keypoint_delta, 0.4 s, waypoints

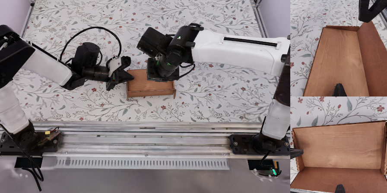R 51 630 389, -18 96 23, 98 18 3, 0. L -42 682 417, 91 41 10, 11 0 -99, 0. Camera 750, 2 90 45, 100 -2 0

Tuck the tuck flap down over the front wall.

R503527490495503479494504481 L497513496502494494503494494
